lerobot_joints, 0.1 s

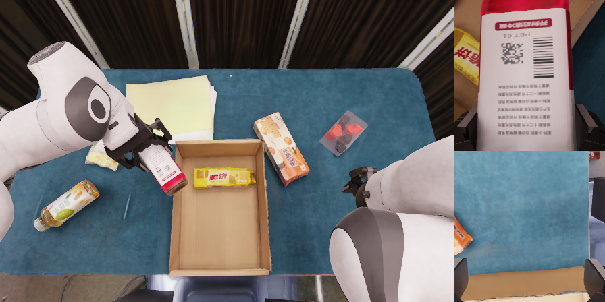R joints 0 -40 0 -153 0 112 45, 330 -253 311, -2 -1 -100, -100 0 2, 85. L joints 8 0 -7 -132 -24 116 112, 447 179 209, -23 -37 -90, -64 76 -15, 61. Camera 248 -4 876, 33 1 -94, 7 -100 1
{"right_j1.pos": -0.2, "right_j2.pos": -39.5, "right_j3.pos": -0.3, "right_j4.pos": -153.2, "right_j5.pos": -0.5, "right_j6.pos": 112.3, "right_j7.pos": 44.9, "right_grip.pos": 100, "left_j1.pos": 7.5, "left_j2.pos": 0.4, "left_j3.pos": -6.6, "left_j4.pos": -132.0, "left_j5.pos": -24.2, "left_j6.pos": 115.7, "left_j7.pos": 111.6, "left_grip.pos": 72}

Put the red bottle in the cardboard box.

{"right_j1.pos": -0.2, "right_j2.pos": -39.5, "right_j3.pos": -0.3, "right_j4.pos": -153.2, "right_j5.pos": -0.5, "right_j6.pos": 112.3, "right_j7.pos": 44.9, "right_grip.pos": 100, "left_j1.pos": 5.9, "left_j2.pos": -3.4, "left_j3.pos": -8.2, "left_j4.pos": -136.6, "left_j5.pos": -26.5, "left_j6.pos": 119.3, "left_j7.pos": 102.2, "left_grip.pos": 53}
